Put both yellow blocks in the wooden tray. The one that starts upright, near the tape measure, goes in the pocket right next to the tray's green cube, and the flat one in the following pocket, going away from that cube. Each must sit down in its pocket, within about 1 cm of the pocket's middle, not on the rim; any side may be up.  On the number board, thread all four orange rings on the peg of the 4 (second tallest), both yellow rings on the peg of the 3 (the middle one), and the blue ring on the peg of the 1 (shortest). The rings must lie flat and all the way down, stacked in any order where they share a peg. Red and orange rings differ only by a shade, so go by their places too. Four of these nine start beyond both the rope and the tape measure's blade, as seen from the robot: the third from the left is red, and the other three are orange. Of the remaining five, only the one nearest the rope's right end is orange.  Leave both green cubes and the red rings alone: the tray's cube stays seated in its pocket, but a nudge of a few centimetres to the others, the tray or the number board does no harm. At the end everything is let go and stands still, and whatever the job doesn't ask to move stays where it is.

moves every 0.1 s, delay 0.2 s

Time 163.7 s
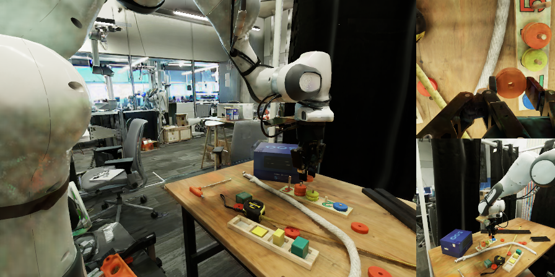C512 R575564396500600500584500554035e481443346

R509516536
R507520529
R506522523
R505523519
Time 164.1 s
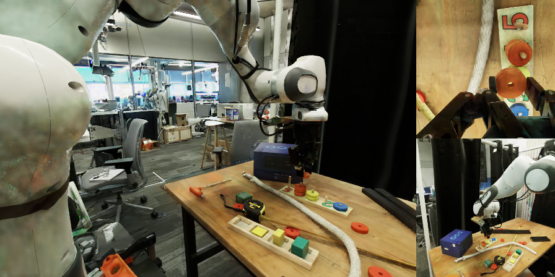C512 R576565404500600499584500554035e483448350

R504523517
R503522517
R503521517
R503521517
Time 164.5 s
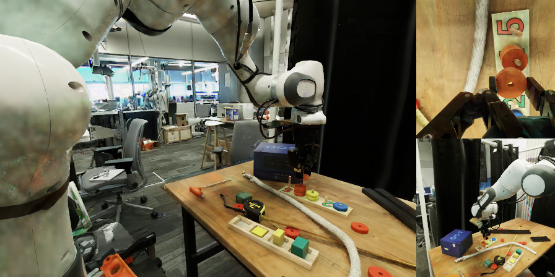C512 R577568406500600499584501554035e484451352

R503518516
R503516514
R503514513
R503513512
